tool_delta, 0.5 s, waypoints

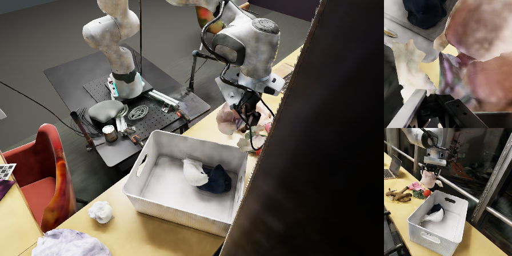R 188 572 549, 2 100 0, -24 1 97, 63. Camera 827, 0 74 67, 100 0 0

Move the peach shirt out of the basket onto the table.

R338641468501499441461
